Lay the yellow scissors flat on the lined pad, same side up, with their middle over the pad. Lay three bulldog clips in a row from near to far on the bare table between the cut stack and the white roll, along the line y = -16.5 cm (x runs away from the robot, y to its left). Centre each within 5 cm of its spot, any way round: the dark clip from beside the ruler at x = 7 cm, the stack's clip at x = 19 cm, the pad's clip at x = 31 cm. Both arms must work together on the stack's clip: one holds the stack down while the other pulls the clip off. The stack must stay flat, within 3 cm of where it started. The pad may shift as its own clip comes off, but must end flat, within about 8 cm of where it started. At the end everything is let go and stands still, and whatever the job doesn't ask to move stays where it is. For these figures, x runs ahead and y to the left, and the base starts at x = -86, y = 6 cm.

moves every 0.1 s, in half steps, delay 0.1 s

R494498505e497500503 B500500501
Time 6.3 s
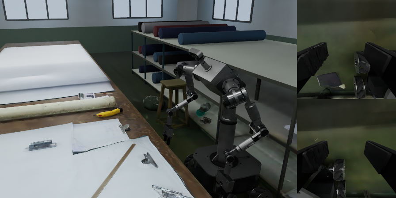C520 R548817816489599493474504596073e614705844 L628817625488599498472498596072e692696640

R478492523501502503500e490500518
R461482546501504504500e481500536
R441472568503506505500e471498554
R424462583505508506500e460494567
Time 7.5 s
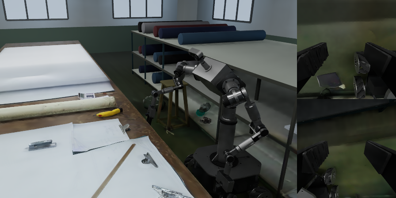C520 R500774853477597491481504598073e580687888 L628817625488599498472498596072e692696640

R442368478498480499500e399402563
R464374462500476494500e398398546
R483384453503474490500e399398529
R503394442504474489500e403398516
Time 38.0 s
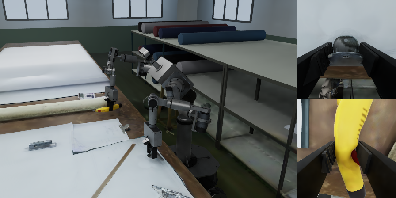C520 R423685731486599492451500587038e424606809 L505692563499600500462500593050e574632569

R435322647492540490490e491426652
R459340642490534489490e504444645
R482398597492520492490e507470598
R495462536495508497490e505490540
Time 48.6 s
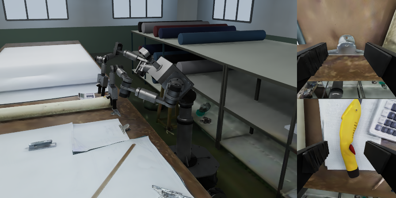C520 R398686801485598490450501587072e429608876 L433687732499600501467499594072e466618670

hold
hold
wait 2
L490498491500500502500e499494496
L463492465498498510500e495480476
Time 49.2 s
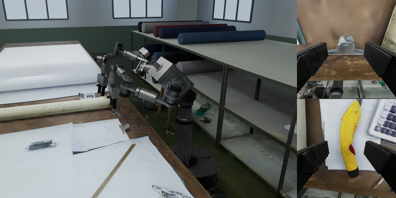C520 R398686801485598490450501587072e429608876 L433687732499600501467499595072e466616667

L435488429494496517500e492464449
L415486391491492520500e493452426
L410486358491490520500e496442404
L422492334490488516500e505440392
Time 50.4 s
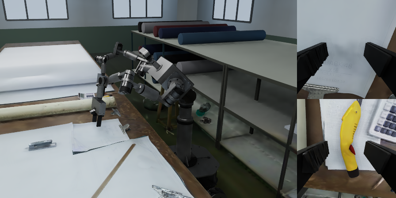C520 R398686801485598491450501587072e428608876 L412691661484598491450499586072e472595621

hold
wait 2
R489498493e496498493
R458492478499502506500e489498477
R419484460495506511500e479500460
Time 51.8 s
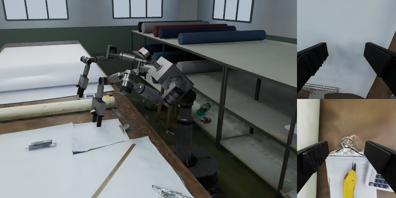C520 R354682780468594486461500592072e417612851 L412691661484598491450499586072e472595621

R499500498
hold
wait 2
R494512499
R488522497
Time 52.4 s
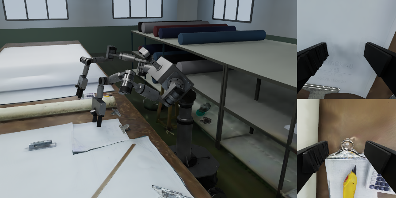C520 R353683779468594486461501592072e417613849 L412691661484598491450499586072e472595621

R488524499500502498500
R488524499
R492514498
R496514499
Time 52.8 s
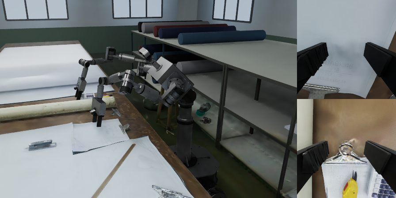C520 R351688780469594487462500592072e416615847 L412691661484598491450499586072e472595621

R496520499
R496520501
R498518500
R498516500
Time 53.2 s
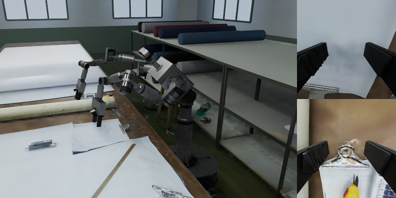C520 R350692779469594486462501592072e416617846 L412691661484598491450499586072e472595621

R498514500
R498510500500502500500
R498510500
R500510500
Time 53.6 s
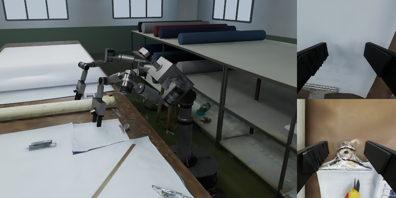C520 R350694779469594486462501593072e415618846 L412691661484598491450499586072e472595621

R500510500
R500510502
R500508502
R500508500
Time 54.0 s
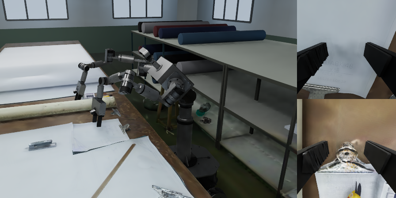C520 R349696778468594486462501593072e415619846 L412691661484598491450499586072e472595621

R500506500
R502506500
R500506500
R500504500
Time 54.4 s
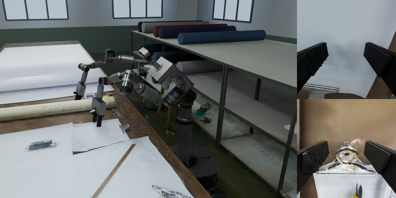C520 R349697778469594486462501593072e415619846 L412691661484598491450499586072e472595621

R500504500
R500504500
R500506500
R500506500
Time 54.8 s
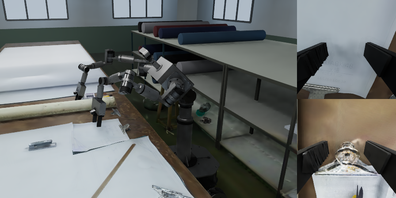C520 R349698778468594486462501593072e415620846 L412691661484598491450499586072e472595621

R500504500
R500504500
R500504502
R500504500
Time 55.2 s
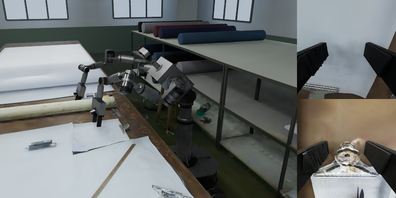C520 R349699778468594486462501593072e415620846 L412691661484598491450499586072e472595621

R500504500
hold
hold
hold
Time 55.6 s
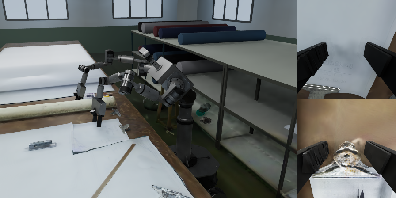C520 R349700778468594486462501593072e415621846 L412691661484598491450499586072e472595621

hold
R500500500500500500460
R500500500500500500460
R500500500500500500460
R500500500500500500462
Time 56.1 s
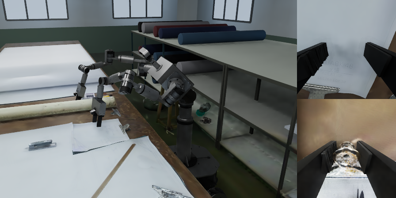C520 R349700778468594486462501593038e415621846 L412691661484598491450499586072e472595621

R500500500500500500463
R500500500500500500463
R500500500500500500463
R489500495
R478498491
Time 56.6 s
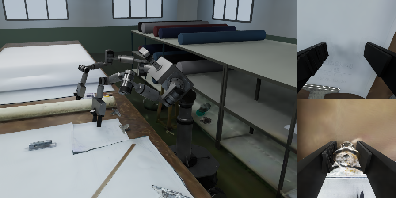C520 R349700778468594486462501593038e415621845 L412691661484598491450499586072e472595621

R476498490
R480500489
R489500495
R491500496
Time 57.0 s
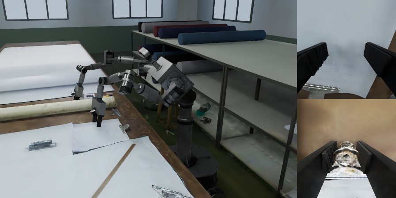C520 R344700777468594487463501593038e414622840 L412691661484598491450499586072e472595621

R485498494
R485498492
R487498493
R489498495
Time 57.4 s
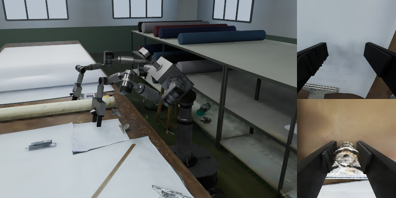C520 R341699776468594487463500593038e414622837 L412691661484598491450499586072e472595621

R489498495
R493498496
R497488497
R498476500
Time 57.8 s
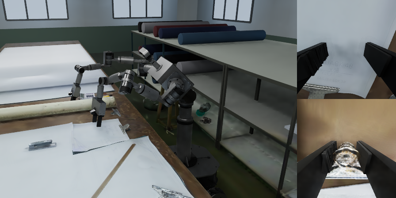C520 R339699776469594487463500593038e414622835 L412691661484598491450499586072e472595621

R500472500
R499476498
R499488498
hold
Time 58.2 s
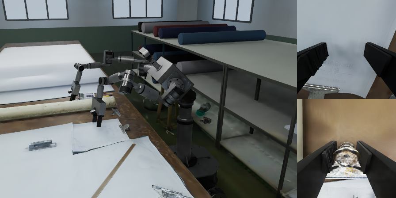C520 R339694775468594487463500593038e414621834 L412691661484598491450499586072e472595621

hold
hold
R494478501498502501490e501494502
R477426501493504504490e504482499
R467378502486506505490e508468494
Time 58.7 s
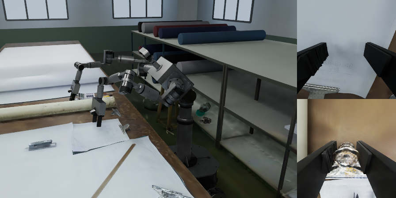C520 R337687775467593485464502593038e415618833 L412691661484598491450499586072e472595621

R474362506481506502490e510462492
R487378509482506498490e510464494
R497422505486504497490e508476494
R500470502e502490500
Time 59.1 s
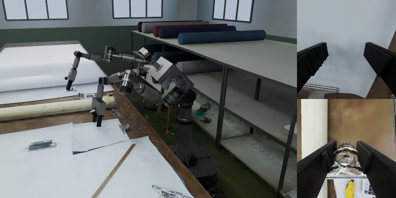C520 R334663777467591476468513594038e416613832 L412691661484598491450499586072e472595621

R500494498
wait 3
B500504506
B499509512
B498513516
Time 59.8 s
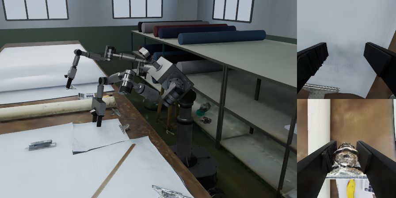C520 R334662777467591476468514594038e416611830 L412691660484598492450499586072e473595619

B498516518
B498517520
B497517521
B497517521
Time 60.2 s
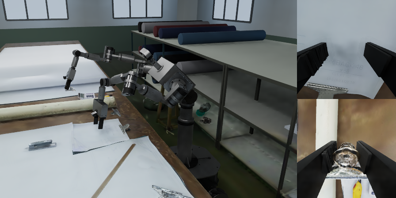C520 R334662764468591474465514593038e415611821 L417691650485598491446499584072e479595612

B497517521
B497517521
B497517520
B496516520
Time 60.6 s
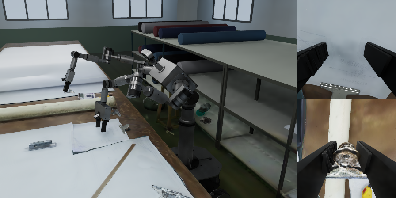C520 R336662749469591473461514591038e415611810 L423691639485598490443499582072e487595603

B496516520
B496516520
B497517520
B497517520
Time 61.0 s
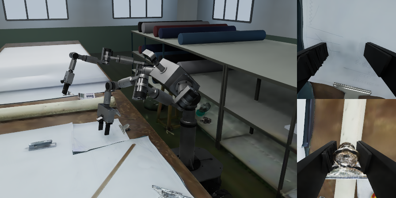C520 R338662735470591472457514589038e414611799 L430691628485598490440499580072e495595595

B497517520
B498512515
B498508509
B499504505
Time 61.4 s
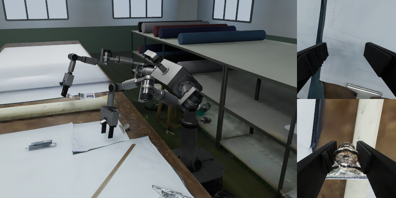C520 R340662723471591471454514588038e414611790 L436691619486598489437499578072e501595589

hold
hold
hold
hold
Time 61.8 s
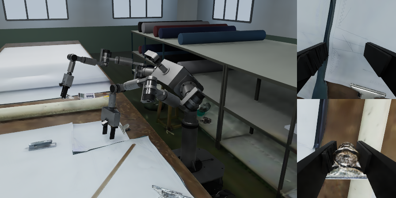C520 R341662719471591470453514587038e414611786 L438691617486598489436499577072e504595587

hold
R502500496e499500502
R508502482502502505490e500498500
R520506463503504508490e503494499
R534512451503502508490e504492495
R547526446503502508490e505490493
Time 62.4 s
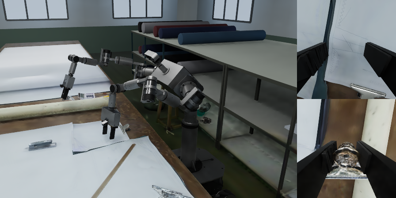C520 R345664712467590472455510588038e414610786 L438691617486598489436499577072e504595587

R563544449507504505490e505486493
R572564463508504501490e507484490
R577578476507506499490e507484494
R580586497510508496490e508484492
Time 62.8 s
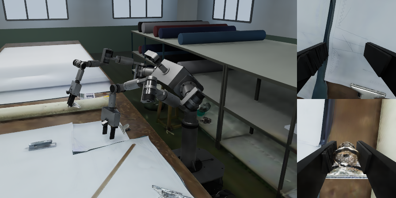C520 R360677702465591478459507591038e416608784 L438691617486598489436499577072e504595587

R572586520513510495490e508484492
R561576530511510494490e507484494
R545558528509508495490e506488496
R526534520505504498490e503492497
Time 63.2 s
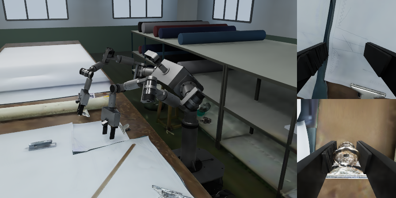C520 R374693707468594487466501594038e417605783 L438691617486598489436499577072e504595587

R510512507e502496501
hold
hold
hold
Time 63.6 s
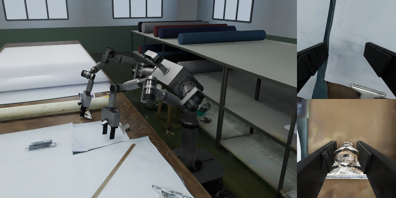C520 R375694707468594487466501594038e417604783 L438691617486598489436499577072e504595587

hold
R500502500
R500506500
R500508500
R500508500
R500508500
R499506502
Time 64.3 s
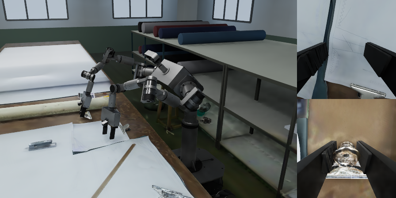C520 R375696707468594487466501594038e417605783 L438691617486598489436499577072e504595587

R499506502
R500506500
R500504500
R500504500
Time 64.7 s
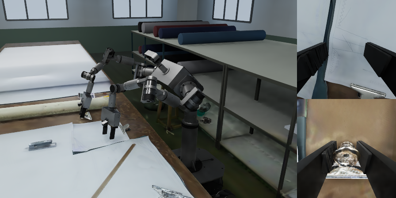C520 R375696707468594487466501594038e417605782 L438691617486598489436499577072e504595587

R500506500
R500506500
R500504500
R500504500
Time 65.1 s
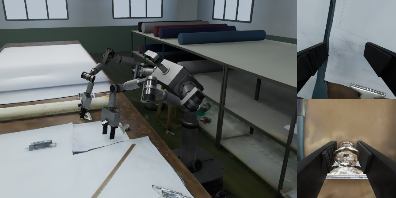C520 R375698707468594487466501594038e417605782 L438691617486598489436499577072e504595587

R500506500
R500506500
R499504502
hold
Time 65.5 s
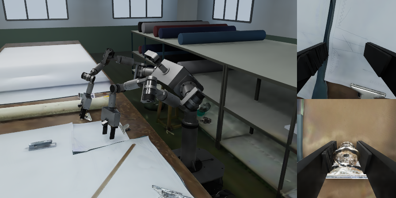C520 R375698707468594487466501594038e416606782 L438691617486598489436499577072e504595587

hold
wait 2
R500500500500500500535
R500500500500500500535
R500500500500500500523
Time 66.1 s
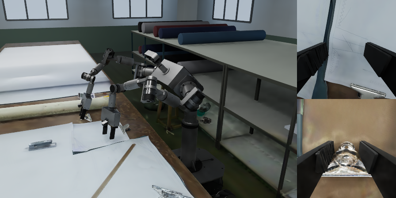C520 R375699707468594487466501594060e416606782 L438691617486598489436499577072e504595587

hold
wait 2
R500488500
R500476500
R500472500
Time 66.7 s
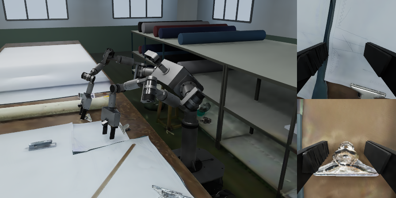C520 R375697708468594488466500594072e417605782 L438691617486598489436499577072e504595587

R501484498
R499484497
R500476500
R500470500
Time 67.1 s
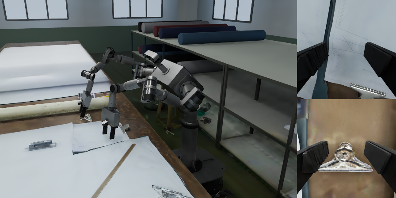C520 R375693708468594488466500594072e417603783 L438691617486598489436499577072e504595587

R498482499
R499484497
R500476500
R500472500
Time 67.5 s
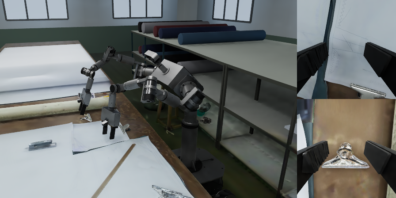C520 R375688708468594488466500594072e418602783 L438691617486598489436499577072e504595587

R501482498
R501494498
hold
hold
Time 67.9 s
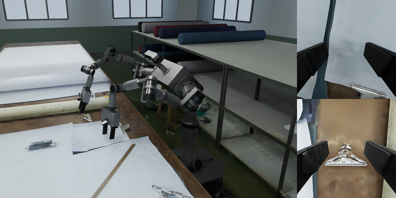C520 R375686708468594488466501594072e419600782 L438691617486598489436499577072e504595587

hold
R507498490e503500488
R527490462e513498464
R558484425501500498500e526498433
R591480397499500497500e541500409
R625480377500500496500e558500392
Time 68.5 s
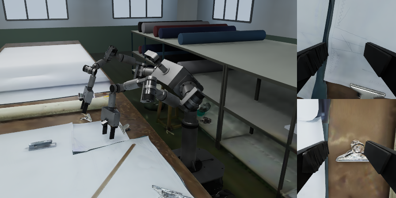C520 R387682694468594488467501594072e425600771 L437691617486598489436499577072e503595587

R658486371500500494500e576506380
R685496380501498492500e589512386
R703502394502496490500e599516392
R707506415505498489500e605520405
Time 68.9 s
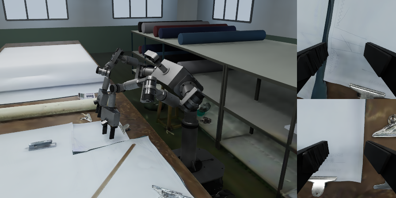C520 R419680672474596489468502595072e439601751 L437691617486598489436499577072e503595588

R700512441507498488500e605522420
R674514462505498489500e589520444
R637512479504498491500e567516463
R582506491502498494500e542510478
